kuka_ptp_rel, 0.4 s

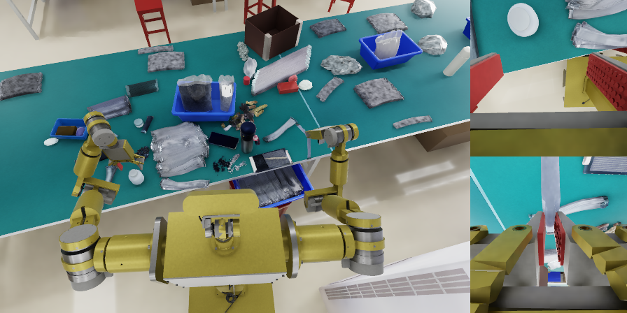R joints -60 89 -97 118 9 -111 -2, 586 -428 190, 57 14 -81, -25 97 -1, 9. L joints -137 -71 118 -117 -59 140 -59, 413 418 220, 1 0 -100, -1 -100 0, 81. Camera -147 -17 1235, 51 -3 -86, -5 -100 0

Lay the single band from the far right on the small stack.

R: PTP_REL {A1 2.63, A2 -3.45, A3 6.88, A4 -1.70, A5 23.40, A6 -6.44, A7 -19.75}
R: GRIP(3.9)
L: GRIP(82.6)
